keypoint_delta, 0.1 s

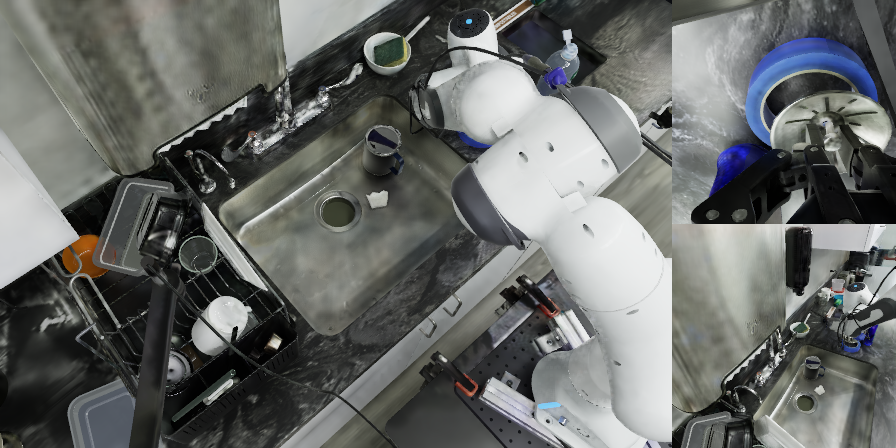R 344 1005 807, 32 93 17, -46 0 89, 15. Camera 1209, 0 89 46, 100 -1 0

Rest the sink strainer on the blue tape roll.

R507499500491502507506502481
